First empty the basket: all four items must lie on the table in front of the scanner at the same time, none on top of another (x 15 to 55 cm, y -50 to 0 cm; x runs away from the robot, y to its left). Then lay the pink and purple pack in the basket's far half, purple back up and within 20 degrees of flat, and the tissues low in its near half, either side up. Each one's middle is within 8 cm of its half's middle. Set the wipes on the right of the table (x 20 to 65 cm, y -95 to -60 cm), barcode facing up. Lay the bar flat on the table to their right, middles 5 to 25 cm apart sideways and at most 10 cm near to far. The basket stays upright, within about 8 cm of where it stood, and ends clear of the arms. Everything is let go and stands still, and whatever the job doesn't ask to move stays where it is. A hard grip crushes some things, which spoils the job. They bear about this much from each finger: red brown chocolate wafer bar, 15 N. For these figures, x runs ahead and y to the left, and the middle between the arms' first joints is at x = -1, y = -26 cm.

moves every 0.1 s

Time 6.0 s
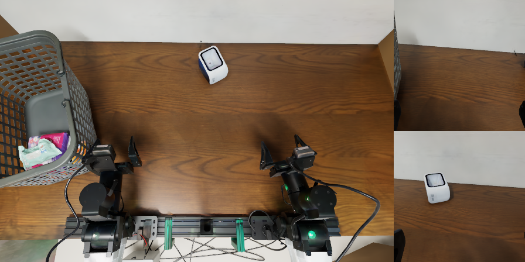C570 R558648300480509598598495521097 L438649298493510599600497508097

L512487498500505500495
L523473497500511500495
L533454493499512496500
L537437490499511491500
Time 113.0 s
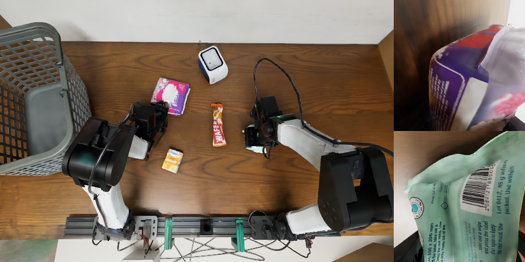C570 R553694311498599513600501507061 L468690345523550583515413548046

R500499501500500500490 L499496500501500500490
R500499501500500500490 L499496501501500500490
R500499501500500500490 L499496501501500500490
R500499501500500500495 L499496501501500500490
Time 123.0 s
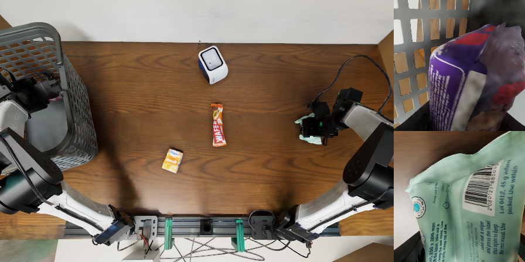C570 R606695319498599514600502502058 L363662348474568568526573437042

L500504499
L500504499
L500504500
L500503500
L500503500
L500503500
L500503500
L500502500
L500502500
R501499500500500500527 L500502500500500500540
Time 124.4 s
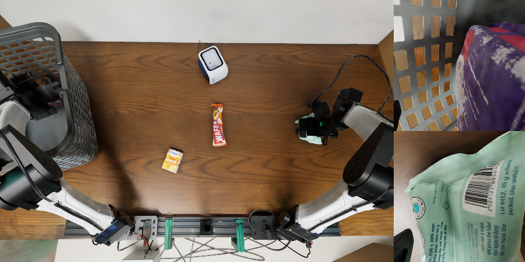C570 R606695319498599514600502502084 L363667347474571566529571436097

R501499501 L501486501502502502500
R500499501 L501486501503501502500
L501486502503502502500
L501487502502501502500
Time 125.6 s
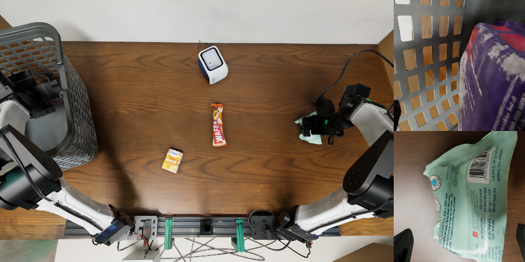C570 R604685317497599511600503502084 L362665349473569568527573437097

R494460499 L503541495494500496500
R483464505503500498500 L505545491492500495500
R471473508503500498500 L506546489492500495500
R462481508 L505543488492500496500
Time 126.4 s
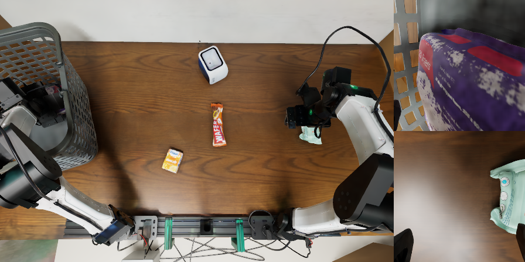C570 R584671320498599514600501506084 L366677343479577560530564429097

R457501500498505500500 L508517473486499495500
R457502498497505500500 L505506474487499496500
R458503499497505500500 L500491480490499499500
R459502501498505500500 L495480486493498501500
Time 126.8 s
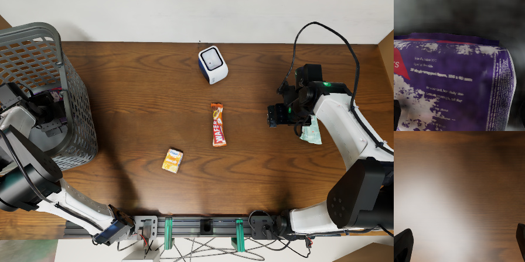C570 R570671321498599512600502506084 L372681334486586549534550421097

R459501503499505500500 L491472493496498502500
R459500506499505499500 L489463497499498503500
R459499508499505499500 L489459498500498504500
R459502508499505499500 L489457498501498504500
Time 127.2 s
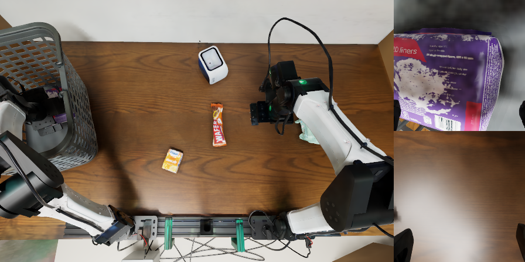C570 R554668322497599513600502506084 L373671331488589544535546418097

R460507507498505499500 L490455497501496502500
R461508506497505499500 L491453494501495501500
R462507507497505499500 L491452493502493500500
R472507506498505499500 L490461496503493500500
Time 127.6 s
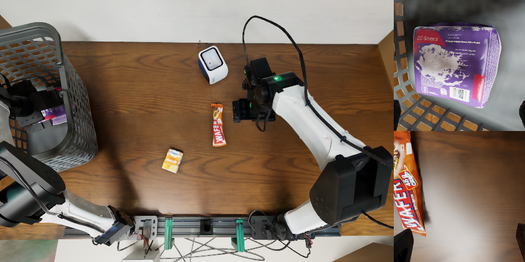C570 R540668323497599512600502506084 L373657329488589543537545419097

R471507506498505498500 L494462496503492499500
R469507506498504498500 L500462493502491497500
R462507507498503498500 L503457492502491496500
R471508505498503498500 L500461496503492498500
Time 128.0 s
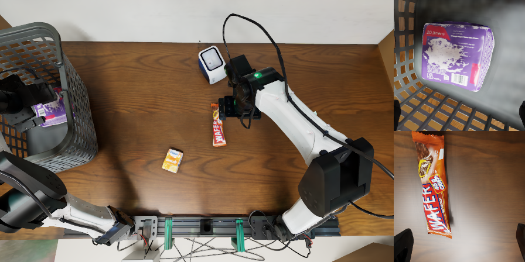C570 R531667325497599512600502505084 L375648326489590541543542420097

R476509505498504498500 L503461497504492499500
R479509505498504498500 L509464495503491497500
R477509506498503498500 L514461494502491497500
R482510504498502498500 L509466497503492498500
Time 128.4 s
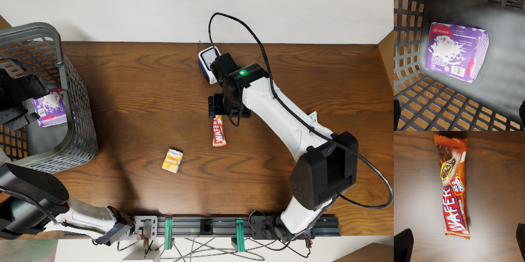C570 R522666326497599512600502504084 L378635322488590542551542425097

R490511503498502498500 L514467499503492499500
R496511502498502498500 L521469498502492499500
R498511502499502497500 L526467498502492498500
R498511502498501497500 L518471499502492500500
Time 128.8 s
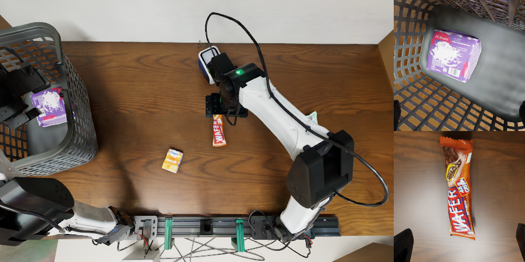C570 R521666326497599512600503503084 L386625320489590543555541428097

R499511501498501497500 L519474498502491500500
R498511502 L524478495501491499500
R499509501 L530478494500490499500
R499505501 L522479496501491500500
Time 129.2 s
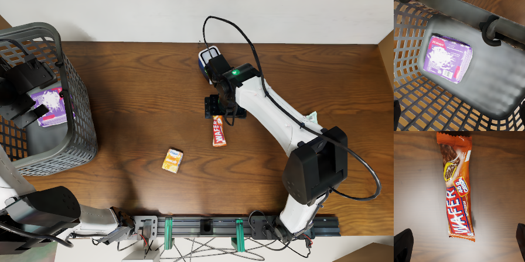C570 R521669326500600510600500502084 L396618318488590542560540431097

L524484496501490500500
L528490494500490499500
L535494491499489497500
L526499491498490497500
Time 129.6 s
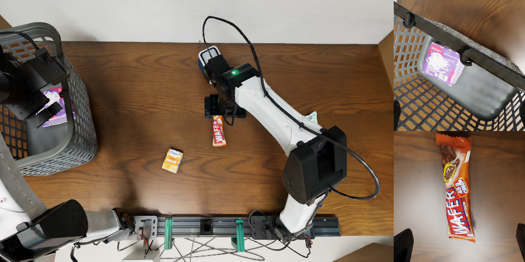C570 R521669326500599510600500502084 L406613316487589545563542435097

L525509491495489496500
L528519492493489496500
L534523491492488495500
L524518492494489496500
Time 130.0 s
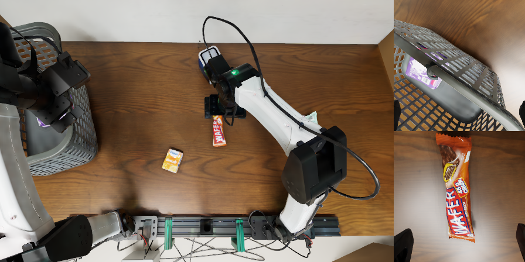C570 R521669326500600510600500502084 L419615313488590541569537438097

L522519491494488497500
L525524490493488497500
L530529490492489496500
L521523493494489497500
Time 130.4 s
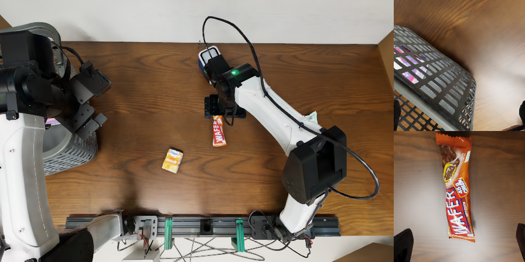C570 R521669326500600510600500502084 L429621308491593535574530440097

L519524494494489498500
L522527494493489498500
L527532492492489498500
L519526496494490499500
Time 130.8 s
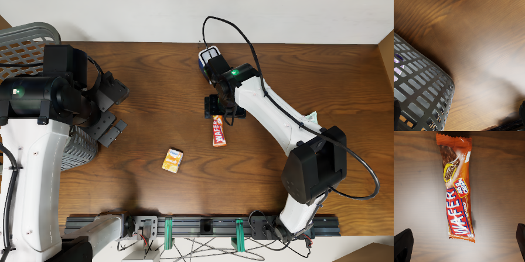C570 R520669326500599510600500502084 L438628305493596528578523442097

L518526495494489499500
L520528494494489499500
L525533492493489499500
L519527494495490500500
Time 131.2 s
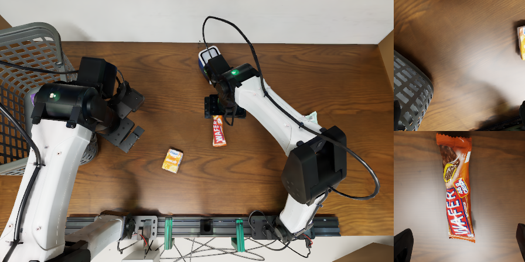C570 R520669326500599510600500502084 L445636302494597523582518445097

L518527494495489500500
L520529493495489500500
L524534491493489500500
L518528493494490500500
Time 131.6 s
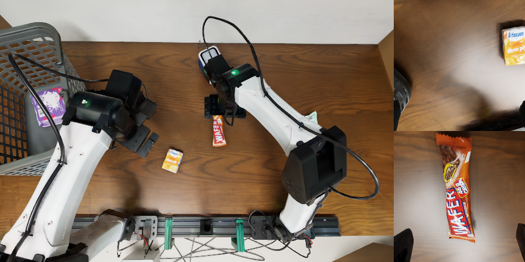C570 R520669326500599510600500502084 L454645299495598517586513451097

L518530493494490500500
L521534492494490499500
L525539489492490499500
L519532491492491500500
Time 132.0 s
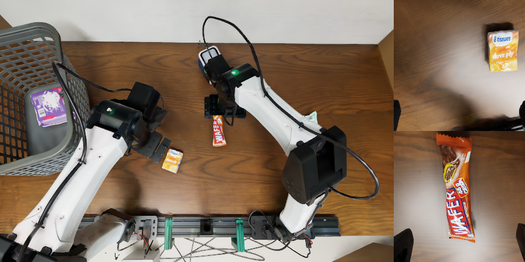C570 R520669326500599510600500502084 L461653296496599514589510456097

L520533491492490500500
L521534491492491500500
L521535489491491500500
L518532489492492500500
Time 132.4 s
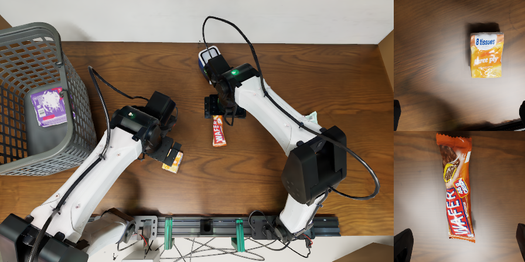C570 R520669326500599510600500502084 L468661293498600509592505461097

L513526492493493501500
L511523493494494501500
L509522494494494502500
L508521494494495502500
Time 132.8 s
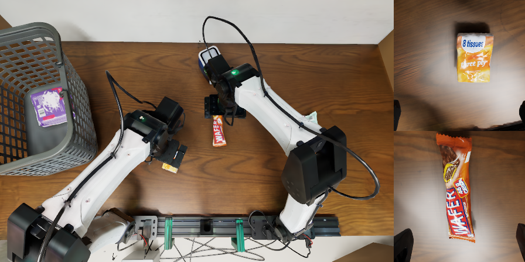C570 R520669326500599510600500502084 L472665292500600506594503465097

L506519494495496502500
L505518495495497502500
L505518495495497503500
L505518495495497503500
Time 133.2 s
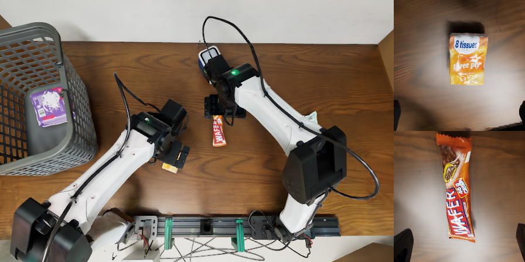C570 R520669326500599510600500502084 L474667291501600505594501467097

L504518495495497503500
L502515496496498503500
L501513497496498503500
L500512497496499503500
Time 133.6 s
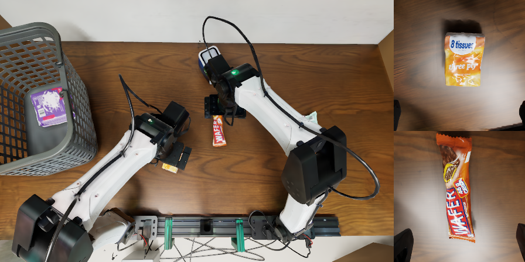C570 R520669326500599510600500502084 L475668290501600504595500468097

L499512497496499503500
L499512497497499504500
L499512497497499504500
L498509498497499503500
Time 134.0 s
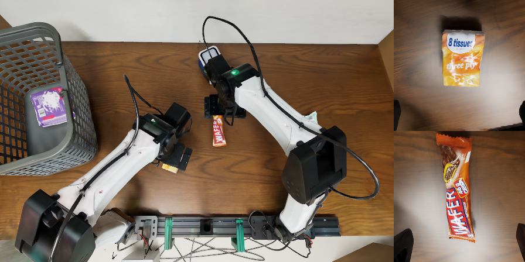C570 R520669326500599510600500502084 L475671289500600502595501468097

L498505500
L499502501
hold
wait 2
R498515498500500500495 L501511502501500501495
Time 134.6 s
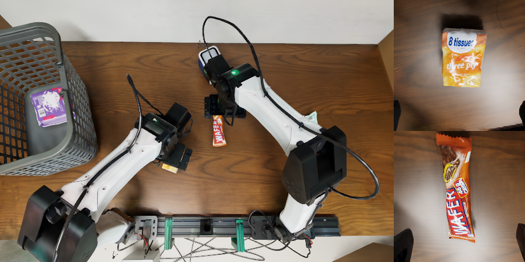C570 R520669326500599510600500502084 L475671289499600501595501469097

R496529496500499500495 L503522503501500501495
R500531490497499499490 L501521500499501502490
R503538486495500497490 L500523497498501502490
R502539489497500498490 L502523500500501501490
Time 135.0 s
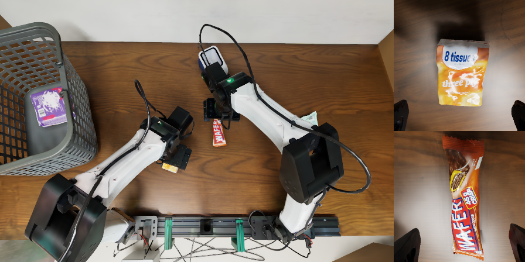C570 R518678327498599514600502503070 L476679291499600502595501469083

R501541489496500498494 L502525499500501501491
R504531487495501498500 L500517497499501501494
R505525491496502498500 L500515497
R504522493498502499500 L500515499
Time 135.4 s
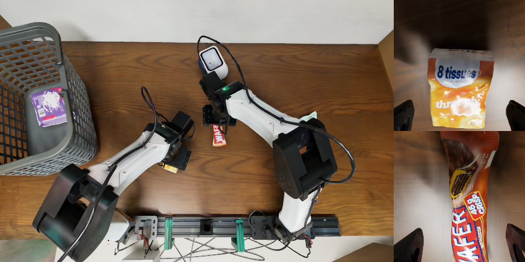C570 R517686327498599513600501504067 L477686291499600502595501469076

R504523494498501499500 L500516498
R506522491496501498500 L499512497
R506519491496501498500 L500509498
R505516493497501498500 L500508499
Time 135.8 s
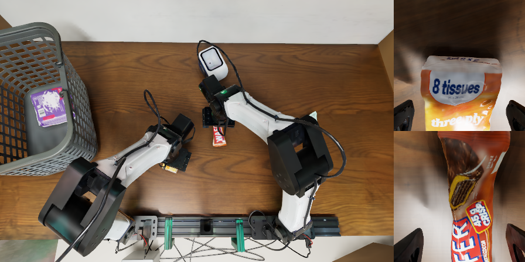C570 R517691327498599513600501504067 L477690291499600502595501469076

R505516493497501498500 L500509498
R505516493497501498500 L500509498
R506516492497501498500 L500508498
R506516492497501498500 L500508498
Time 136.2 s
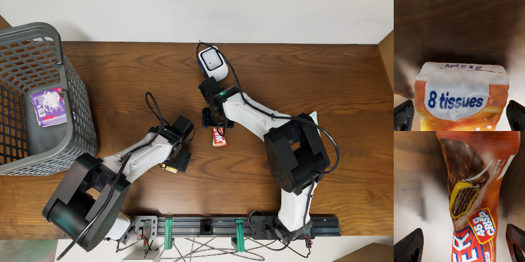C570 R517694327498599512600501504067 L477693291499600502595501469076

R506513492497501498500 L500505498
R506510492497501498500 L500503498
R506508492497501499500
R506507492
R506507492
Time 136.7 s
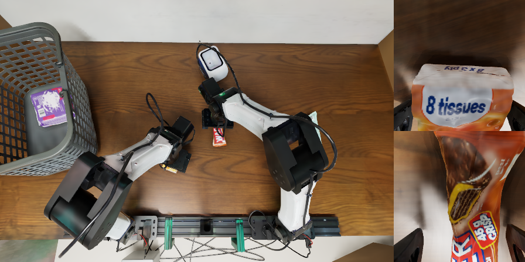C570 R517695327498599512600501504067 L476694291499600501595502469076

R506507492498501499500
R505505494
R503502497
R503502498
R503502497
R504500498499501499495 L499500500500500501495
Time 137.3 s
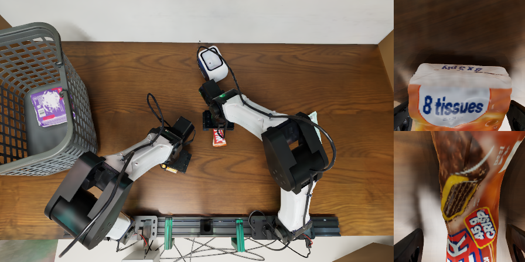C570 R518696326499599511600500504066 L477694290499600501595502468076

R505498498499501499495 L500500500500500501495
R505498498499501499495 L500500500500500500495
R505498498499501499495 L500499500500500500495
R504498498500501499495 L500499500500500500495
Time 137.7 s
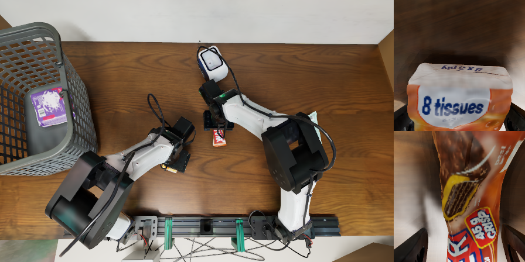C570 R518696326499599511600501504058 L477694290498600501595502468067

R503498498500501499495 L500499500500500500495
R504498498499501499495 L500499501500500500495
R505498498499501499495 L500499501500500500495
R504498499500500499495 L500499501500500500495
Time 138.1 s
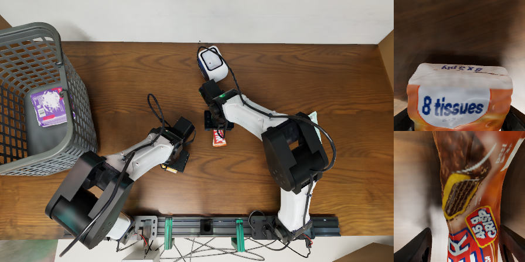C570 R518696325499599510600501504052 L477694290498600501595502468059

R503498499500500499495 L500499501500500500495
R503498499500500499495 L500499501500500500495
R503498500501500499495 L500499501500500500495
R503498500501500499495 L501499501500500500495
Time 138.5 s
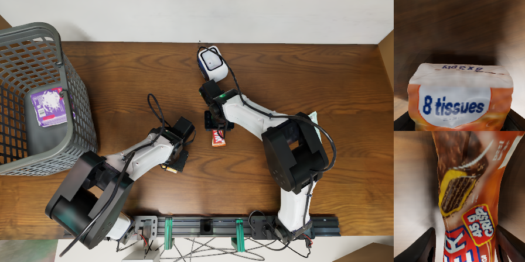C570 R518696325499600510600501504045 L477694290498600501595502468053

R502498501501500500495 L501499502501500499495
R502498501501500500495 L501499502501500499495
R501498501501500500495 L500499501500500500495
R500498502501500500495 L500499501500500500508
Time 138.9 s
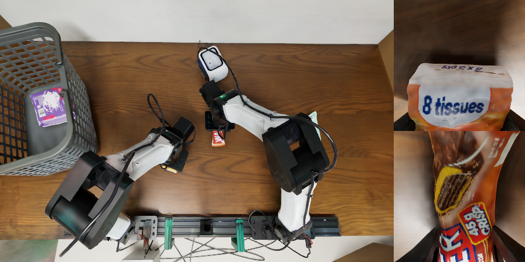C570 R519696325500600510600500504039 L477694290498600501595502468052

R500498502
R500498502 L501499502
R500498502
R500498501
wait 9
R499499501
hold
R499483500500500501495 L500483500
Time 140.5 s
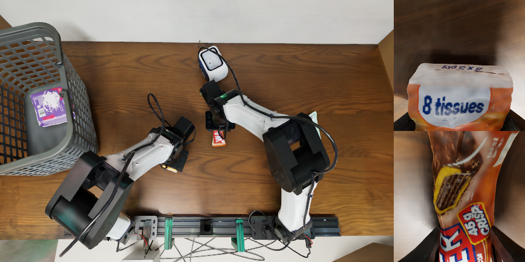C570 R519696324501600510600499503037 L477694290498600501595502468052

R499466500500500501495 L500467500
R504445505502500502495 L494449507505498498500
R506431514505500504495 L488438514510497497500
R515441516506500504495 L481443515511497498500
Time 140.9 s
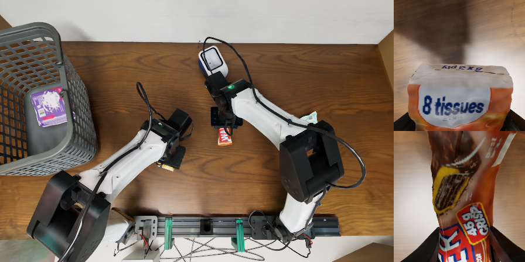C570 R524680322502600507600497502035 L474678291498600502596503471052

R522457513505499504508 L478453513511498499500
R528472508503498503500 L476460509510498500500
R519484506501497502500 L482473506507499501500
R521490503501496502500 L482471507508499501500
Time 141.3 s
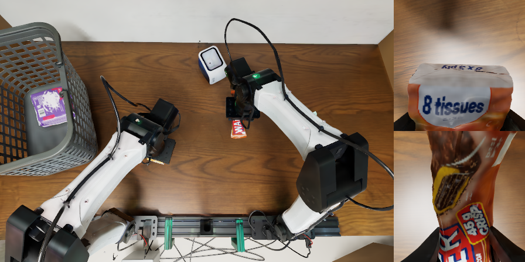C570 R534670325502599511600498500035 L468666293498599510597505474052

R526497500500496502500 L479469506507499501500
R535499498499497502500 L475463506509498501500
R526500500499497502500 L482469507509499501500
R524501501500496502500 L482470506508499501500
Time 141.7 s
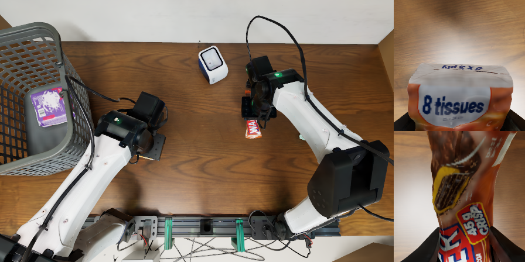C570 R546669324502599510600498499035 L461657294496599517597507478052

R526502500500496503500 L479469505507499502500
R534502500500496503500 L475463506509498502500
R524501502500496503500 L481470505508499502500
R523501502500495503500 L480470505508499502500
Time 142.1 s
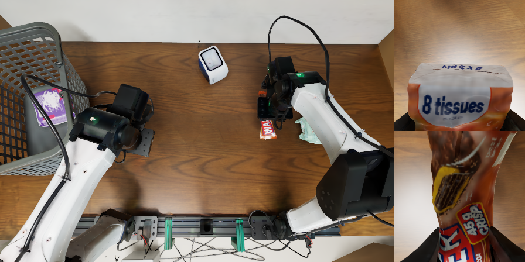C570 R558669324502600509600498499035 L455647296494597522598510482052

R526502501500495503500 L477469504507499503500
R534502501501496503500 L474463505508498503500
R524502502501496503500 L481470504508499502500
R523501502501495503500 L479472503507499502500
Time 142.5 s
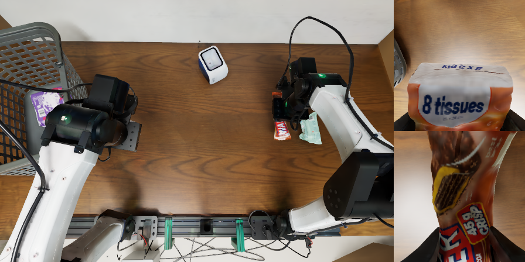C570 R570669323502600509600498499035 L448637297492596528598512486052

R526502502501495503500 L476471502506498503500
R534502502501496503500 L472466504508497503500
R525502503501496503500 L479473503507499503500
R524502504501495503500 L477476502506499504500
